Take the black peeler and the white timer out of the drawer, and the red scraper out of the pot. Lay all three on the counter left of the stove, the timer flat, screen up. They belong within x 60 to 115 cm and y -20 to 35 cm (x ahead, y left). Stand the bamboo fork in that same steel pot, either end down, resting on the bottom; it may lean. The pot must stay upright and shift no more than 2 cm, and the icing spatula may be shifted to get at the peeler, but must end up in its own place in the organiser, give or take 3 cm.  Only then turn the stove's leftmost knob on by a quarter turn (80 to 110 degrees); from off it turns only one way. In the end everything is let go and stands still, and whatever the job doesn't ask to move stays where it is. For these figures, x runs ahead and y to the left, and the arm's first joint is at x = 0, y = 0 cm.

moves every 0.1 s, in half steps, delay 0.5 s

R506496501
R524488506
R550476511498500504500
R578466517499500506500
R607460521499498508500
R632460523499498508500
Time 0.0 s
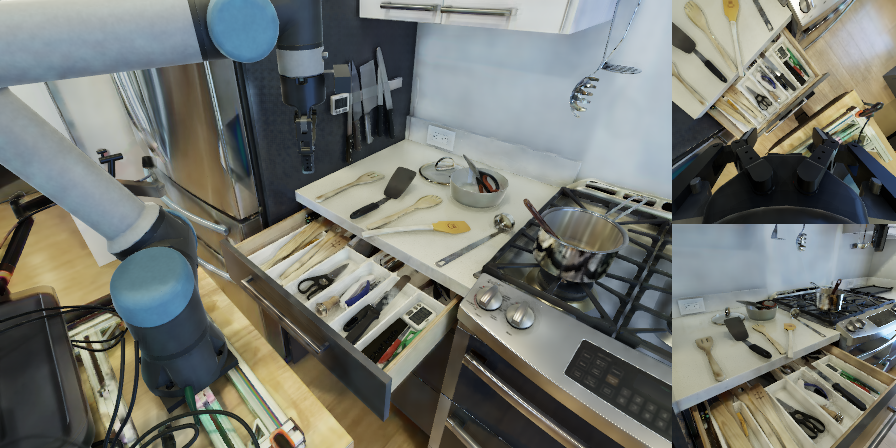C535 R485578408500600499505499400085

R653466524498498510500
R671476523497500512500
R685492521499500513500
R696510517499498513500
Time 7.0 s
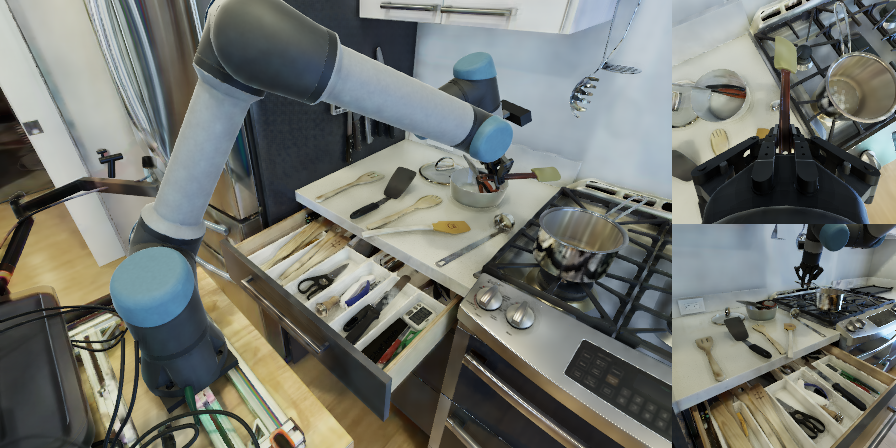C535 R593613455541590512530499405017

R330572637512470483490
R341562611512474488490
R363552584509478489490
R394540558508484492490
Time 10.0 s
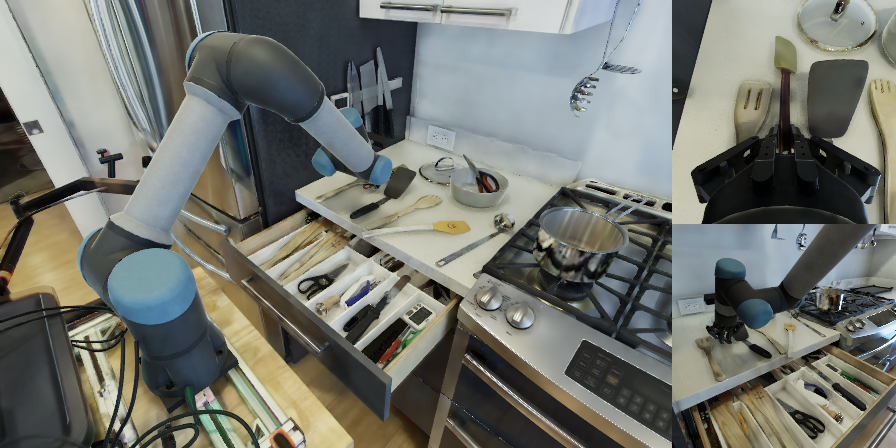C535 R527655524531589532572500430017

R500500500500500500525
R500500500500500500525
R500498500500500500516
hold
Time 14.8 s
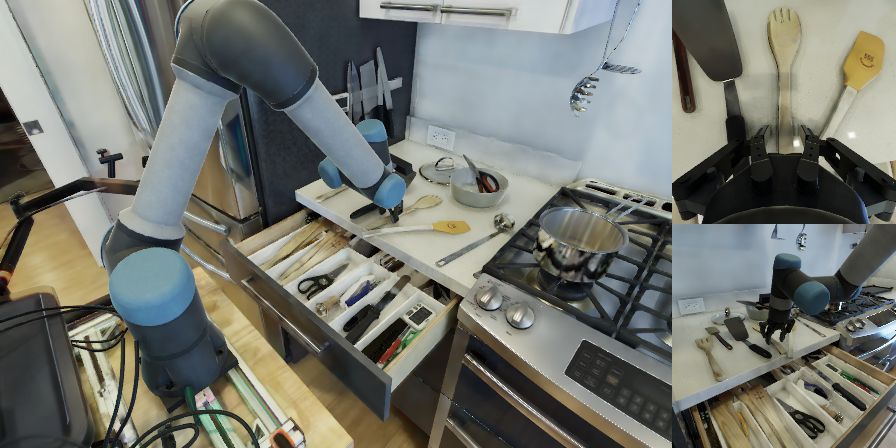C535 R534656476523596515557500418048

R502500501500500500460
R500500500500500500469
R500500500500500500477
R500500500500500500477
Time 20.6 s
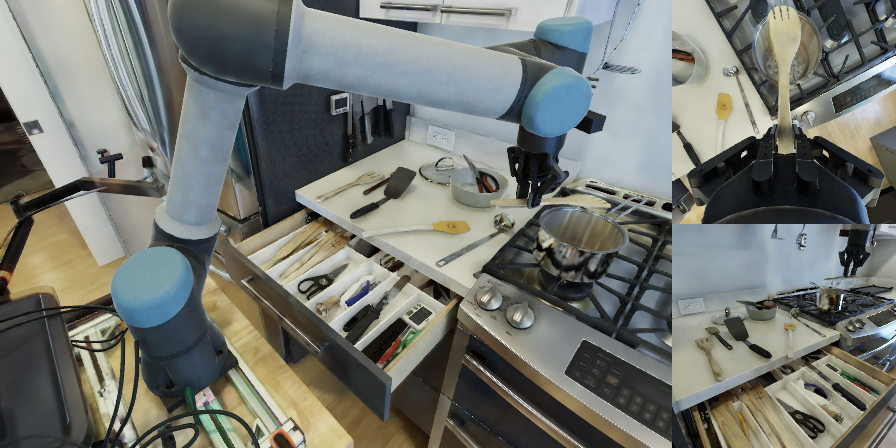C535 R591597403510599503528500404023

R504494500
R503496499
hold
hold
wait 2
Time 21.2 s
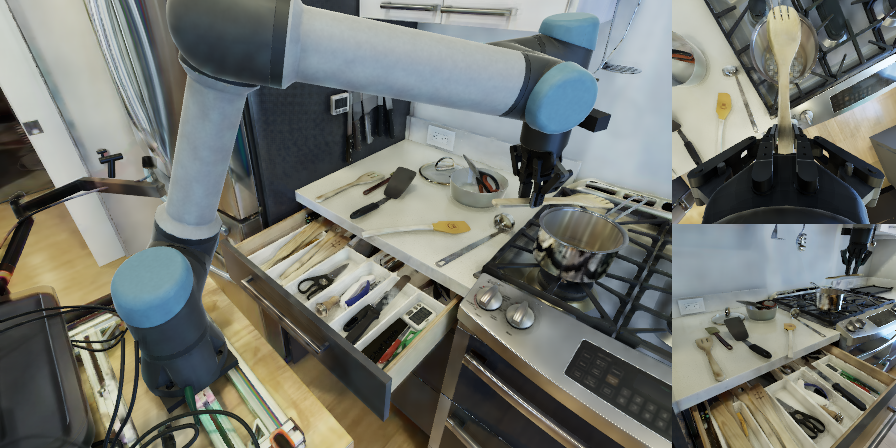C535 R591596402510599503528500404023

R509504504495500515490
R519508506491500531490
R519510506492500527490
R517516505493500525490
R516520507492500527490
R518520508492500529490
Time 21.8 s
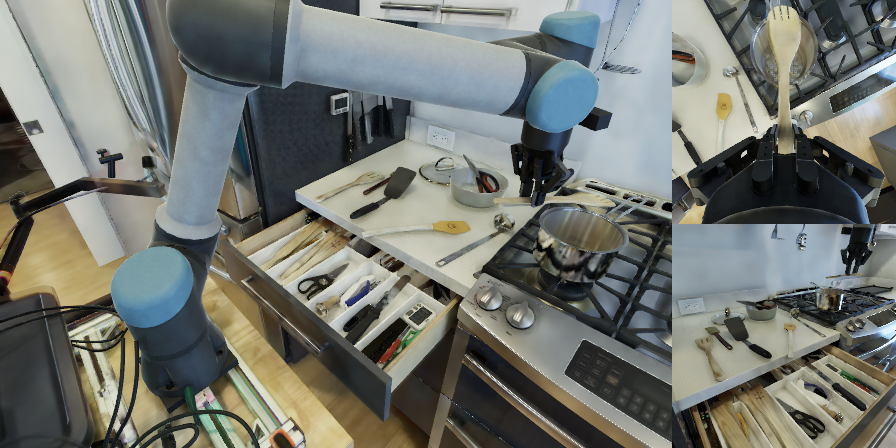C535 R591596402509600503528500404023

R515526506494500519490
R515530506494500513490
R519534506494500513490
R518534508496500514490
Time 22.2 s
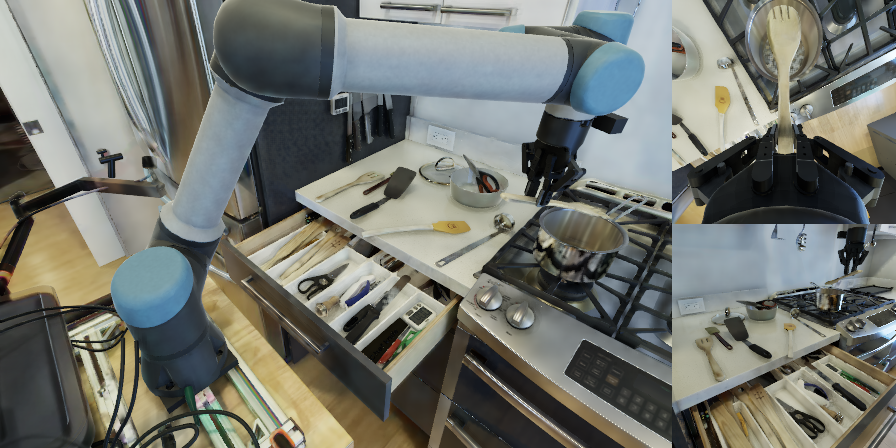C535 R595596402492600498528500404023

R518534508497500512490
R516536507497500512490
R516536507497500512490
R516536507497500512490
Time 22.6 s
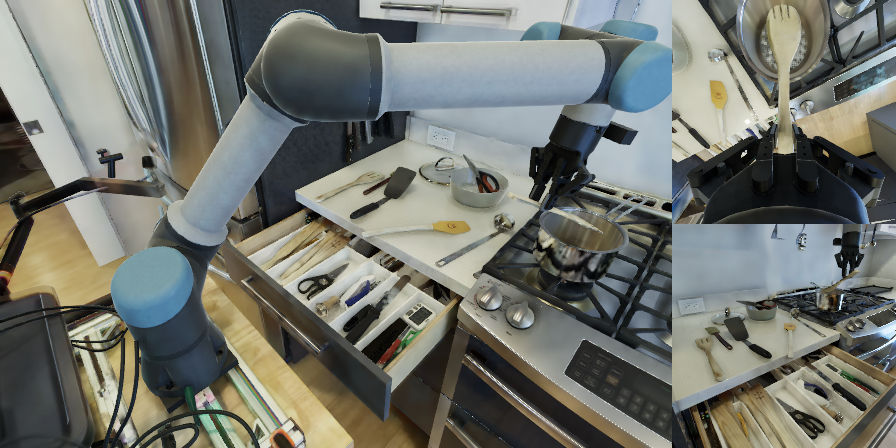C535 R598600403479598493528500404023

R514532508496500509490
R513532506497500507490
R513534506497500507490
R510530507
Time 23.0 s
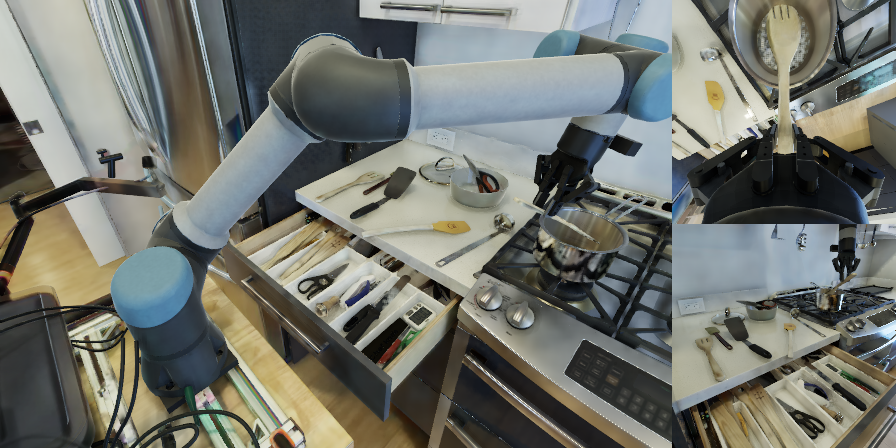C535 R601604404474596492528500404023

R505520504498500504529
R499512502499500502529
R499510502499500502529
R499510502499500502520
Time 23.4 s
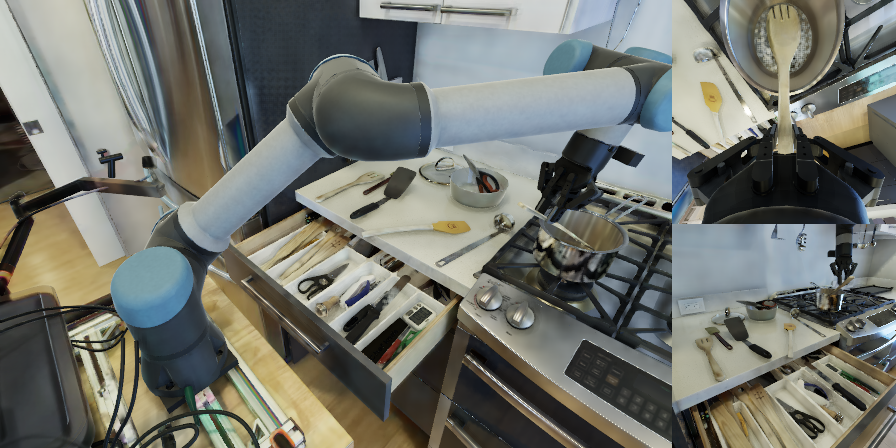C535 R604609405469595490528500404023

R499506502500500500508
hold
R504490502
R505474502
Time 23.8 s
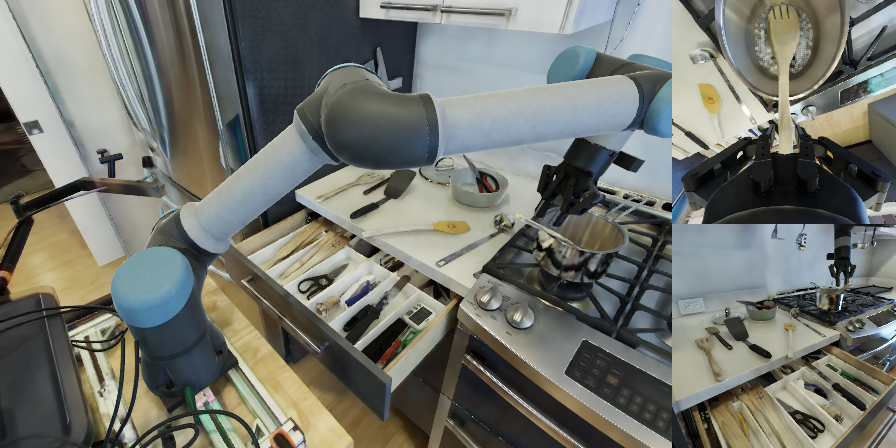C535 R605611405467594490528500404038

R509468504
R507470505
R508472506
R507476505
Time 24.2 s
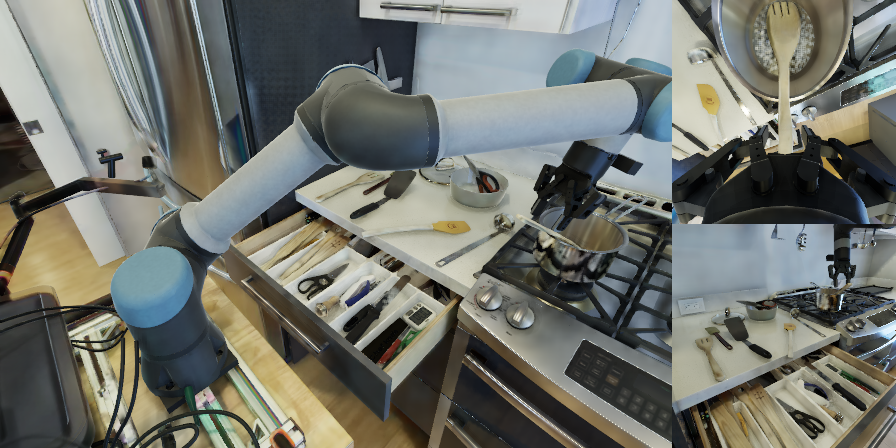C535 R605612406467594490528499404052

R493484506502500495500
R480492506505498489500
R468490508507496484500
R472486509508496482500
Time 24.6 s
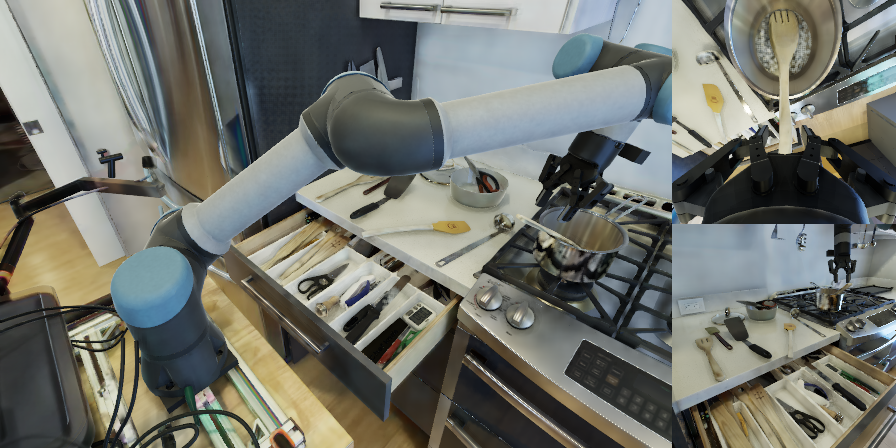C535 R606606406467594490528499404052

R475486507505498485500
R475486507505498485491
R473488506505496485491
R468488508507496484492
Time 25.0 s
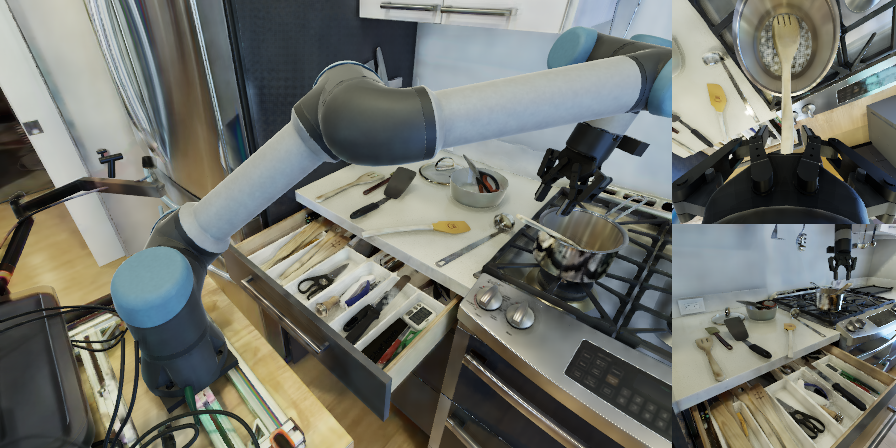C535 R605604407471595491529500404052

R468488508506496485500
R466488507505496485500
R476490505503498488500
R476490505504498486491
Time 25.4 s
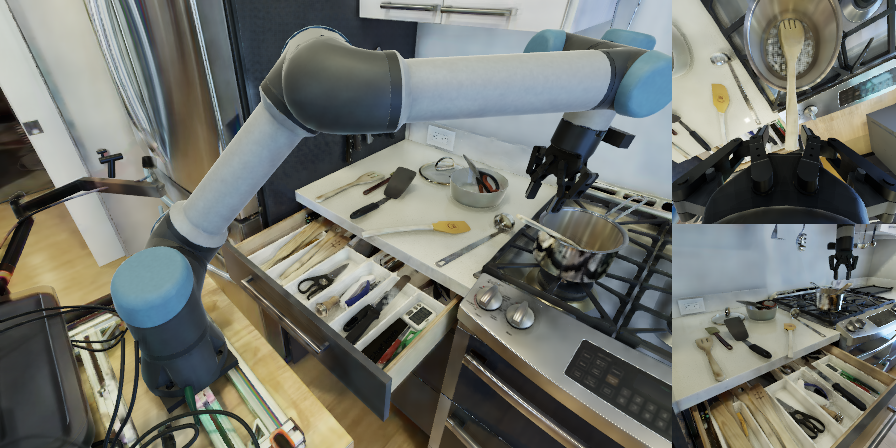C535 R600603408481598494530500405047

R475490507506498487491
R469488506506496485492
R473490506506496487500
R475490507504496486500
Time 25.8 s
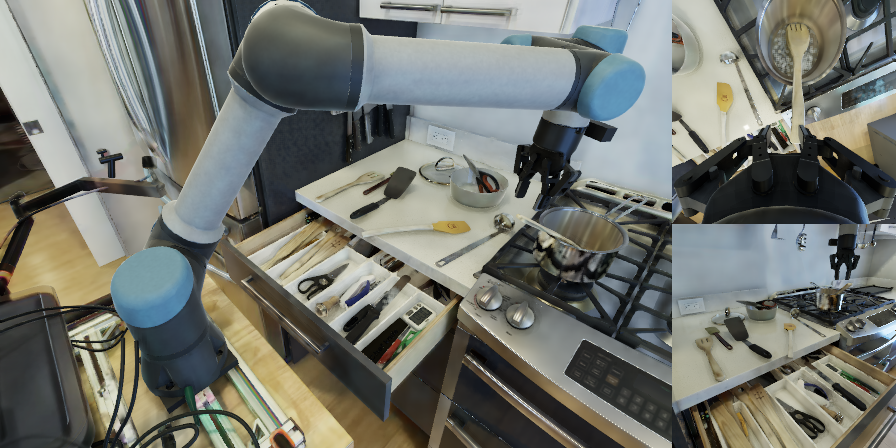C535 R595602409490599497533500405043

R478492506503498488500
R481492505502498490500
R481492503504498491500
R483492503504498491500
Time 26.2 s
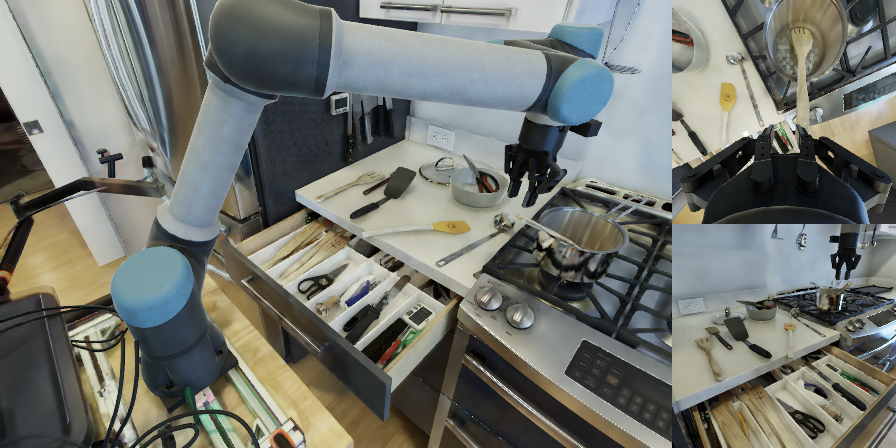C535 R590601410498600500534501406034

R483492503503498493500
R486494502503500493500
R486494502502498495500
R488494503503498493500
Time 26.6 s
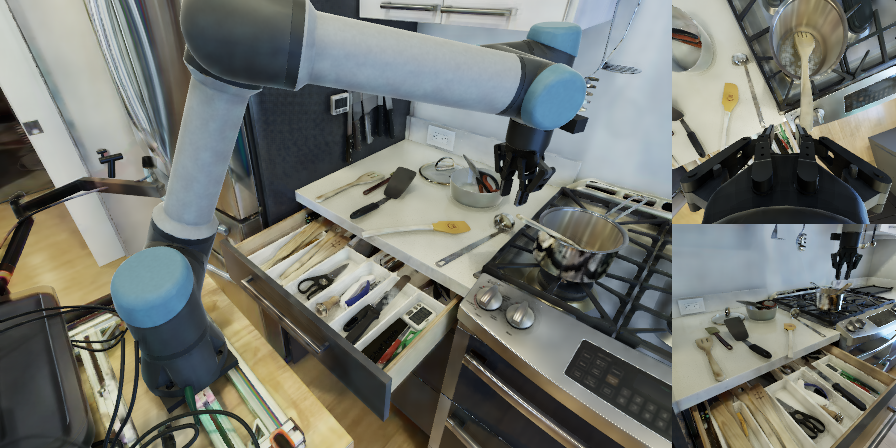C535 R586600411505600502536500407034

R488494501501498494500
R488494501502500495500
R488494501
R490494502502500496500
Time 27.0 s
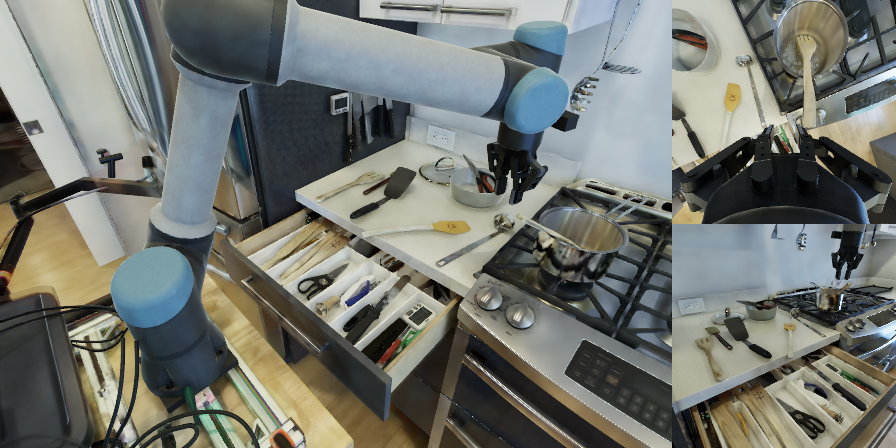C535 R584600412509600504536500407034

R491494500
R493494501501498494500
R493494501
R493496501
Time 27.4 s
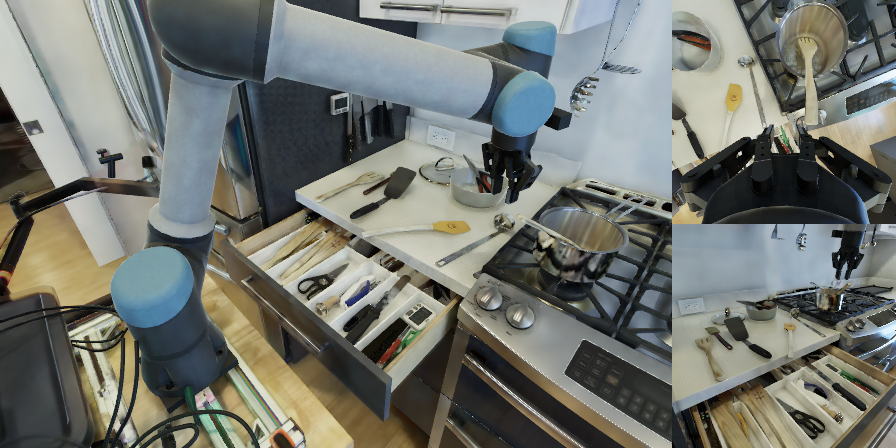C535 R583599412511599505537500407034

R491496500502500496500
R491496500
R491494500
R493494501502500496500
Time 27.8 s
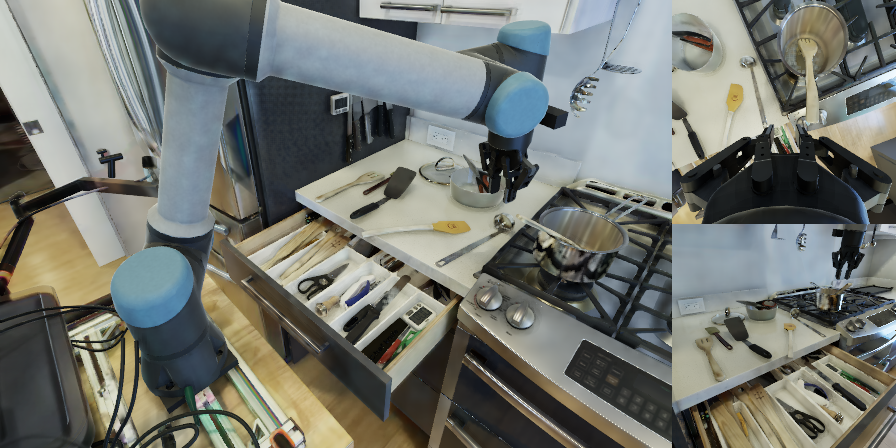C535 R581599412513599505537500407034

R491496500
R491496500
R491496500502500496500
R495496502
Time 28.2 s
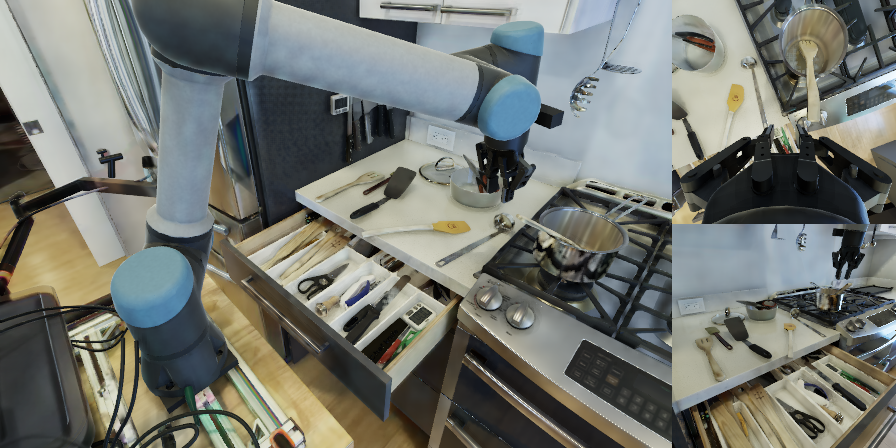C535 R581599412515599506537500407034

R496496500
R498496499
R498496499
R498496499
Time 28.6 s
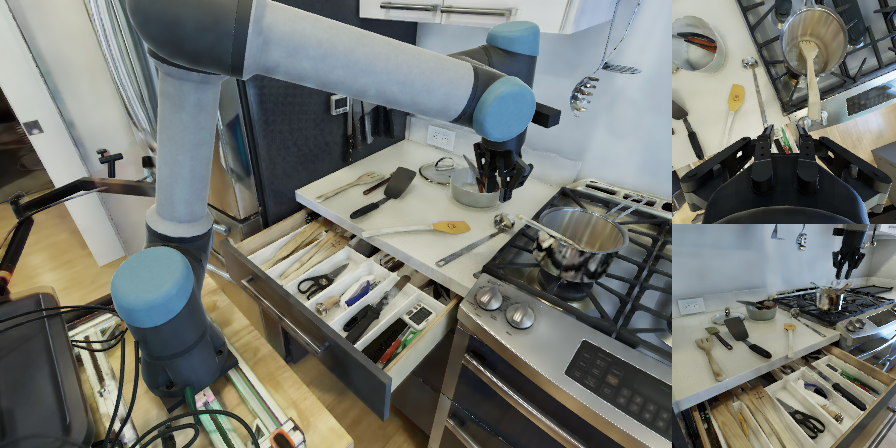C535 R580599412516598506538500407034

hold
hold
hold
hold
R497516501499498502500
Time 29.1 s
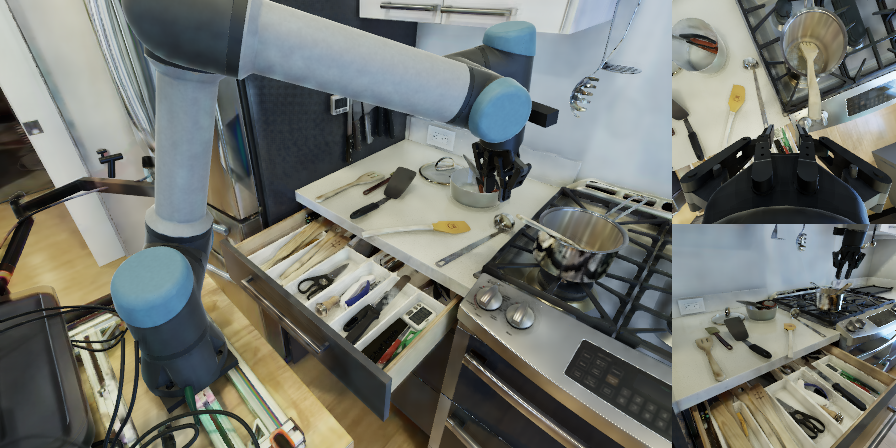C535 R579599413517598507538500407034

R488558503498492504500
R469620506496486505500
R443678505493478506500
R412716505491474509500
R382734500491470511500
R351732495492468514500
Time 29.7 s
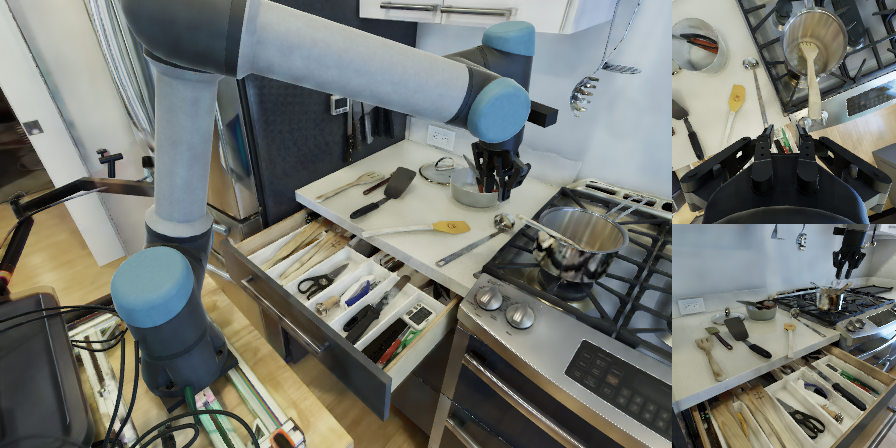C535 R579600413517598507538500408034

R324716488493466512500
R312686480493466512500
R314650477493470512500
R333612477493474510500
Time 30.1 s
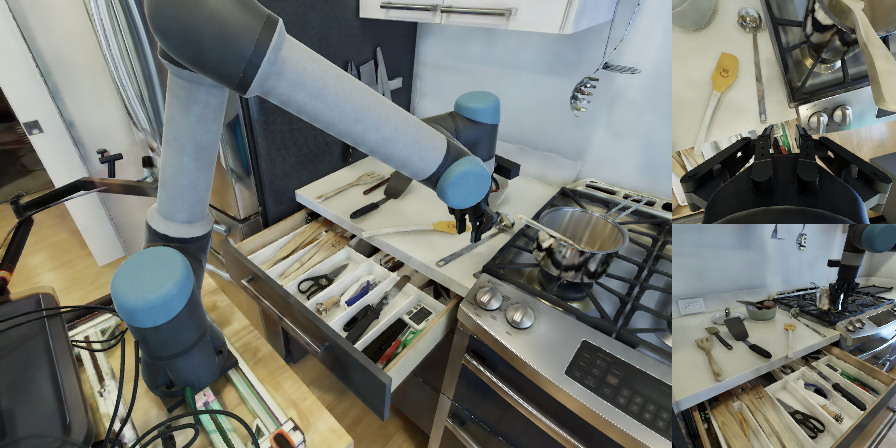C535 R567631413513599505551498414034

R365576480496480509500
R412544485498488505500
R459520493498494504500
R489508500
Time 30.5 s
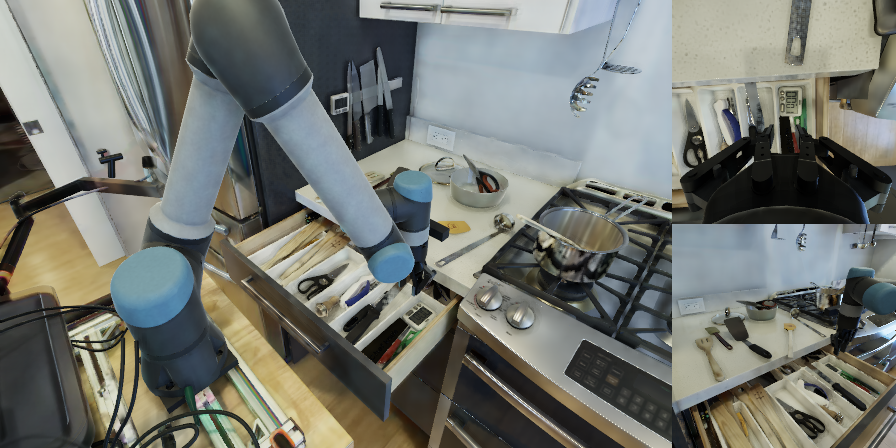C535 R531672410504600502569498428034

R498506499
R498506499
R498504499
R497504501
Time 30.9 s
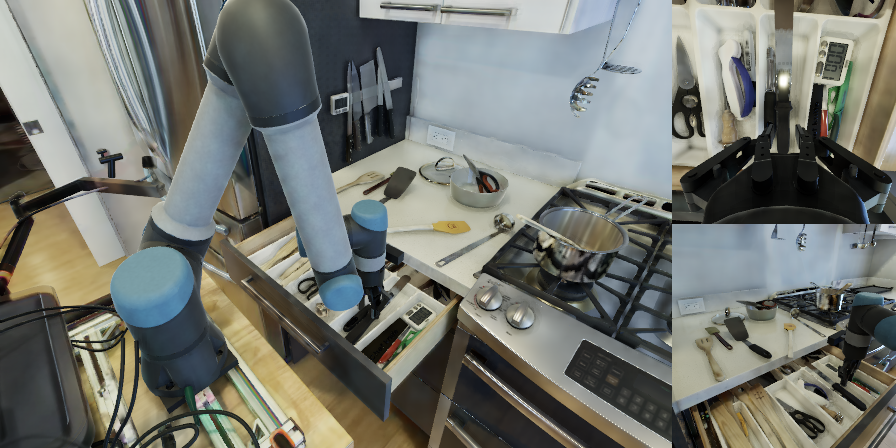C535 R513681407501600500575500434034

hold
hold
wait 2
R500512500
R502524501
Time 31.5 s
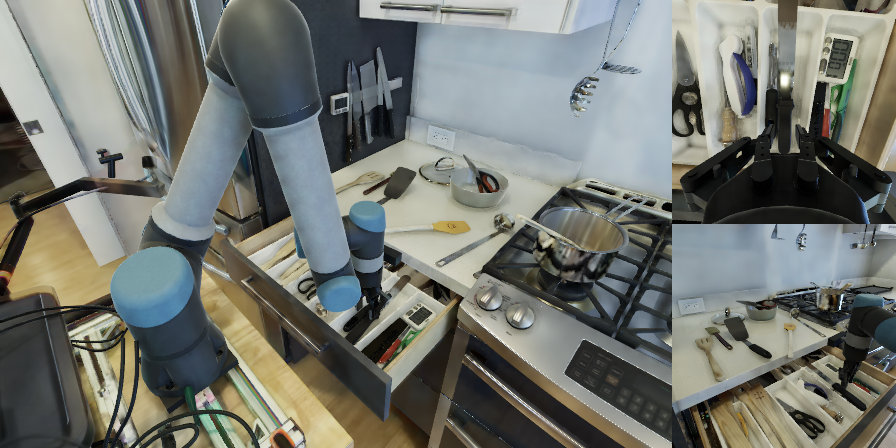C535 R513682407500600500576500435034

R502532501
R501532503
R501522503
R502518501
R502516501
R502518501
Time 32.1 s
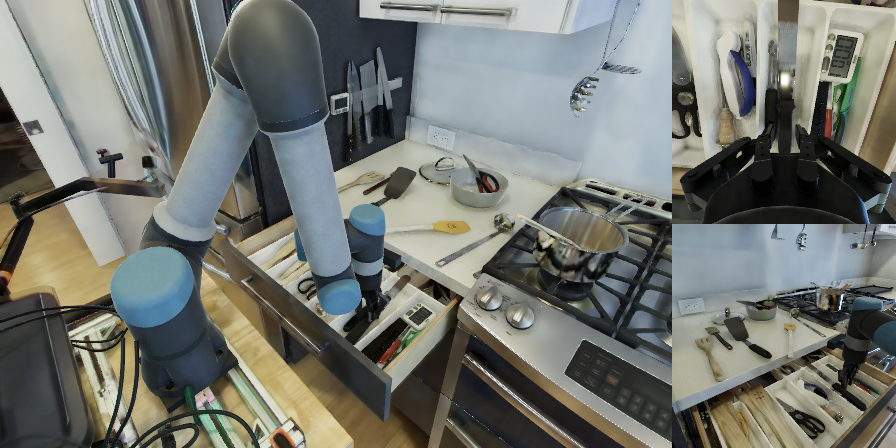C535 R513685407500600500576500435034

R502514501
R503506499
hold
hold
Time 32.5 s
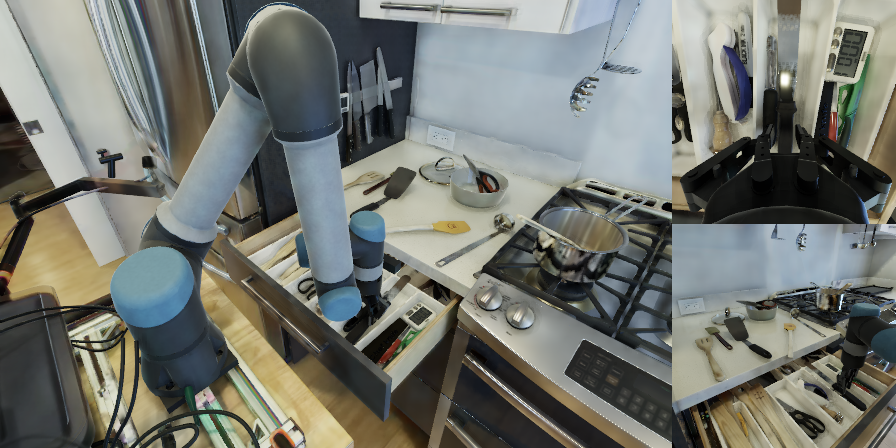C535 R513689407500600500576500435034

R502498501
R502496501500502500476
R502496501500502500476
R502494501500502500478
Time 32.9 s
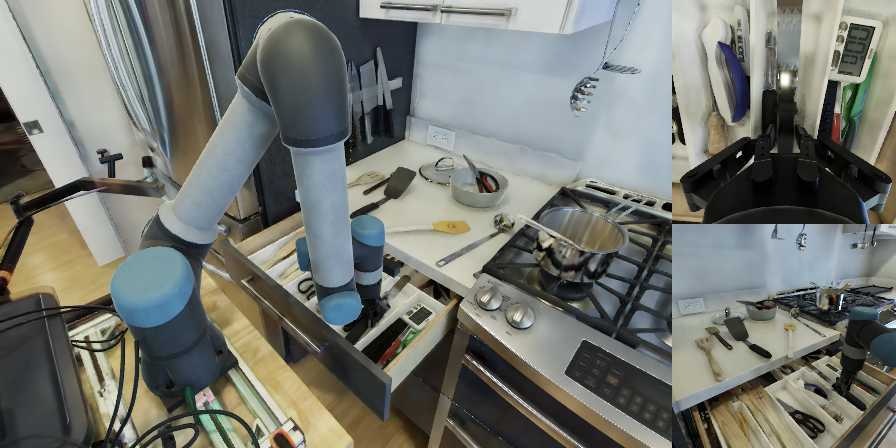C535 R512691407500600500576500435034

R500492500500500500486
R500494500500500500486
R500492500500500500486
R508492508502500496490
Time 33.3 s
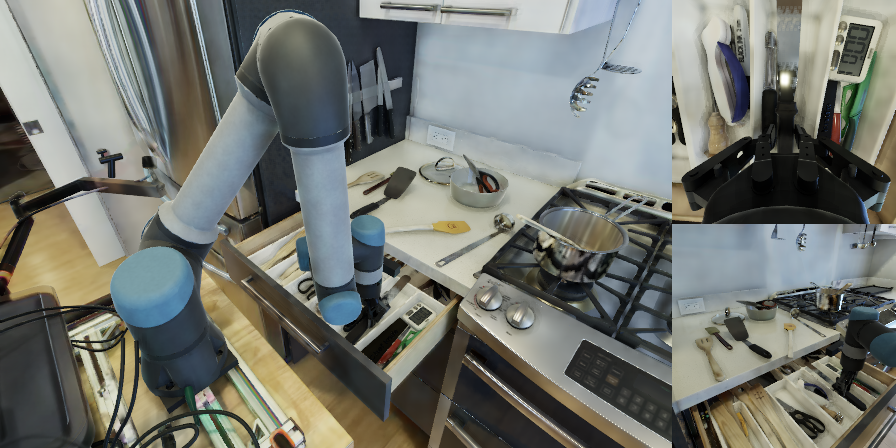C535 R513691407500600500576500435028

R518490514504500495490
R522488519507498494490
R523490521
R525492522
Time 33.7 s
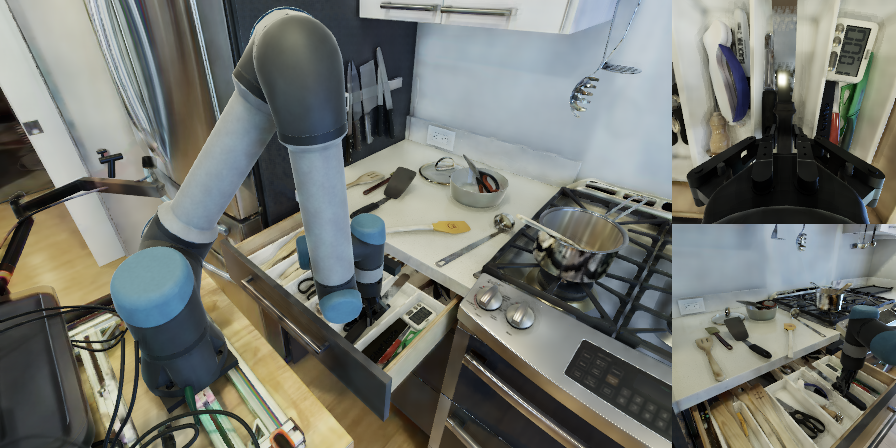C535 R513690407500600500575500434024

R527496523
R528496521502498496490
R525498522
R525498522503498497490
